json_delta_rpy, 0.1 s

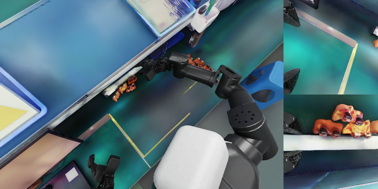R 599 -243 29, 61 39 -70, 75 1 66, 38. L 294 261 92, 56 -12 -82, -75 -48 -44, 92. Camera 214 40 1007, 22 -19 -96, -65 -76 0

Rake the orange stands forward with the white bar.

{"right": {"position": {"x": -6.2, "y": 0.3, "z": -0.2}, "rotation": {"roll": 0.0, "pitch": 1.0, "yaw": 0.2}, "grip": 0.35}}
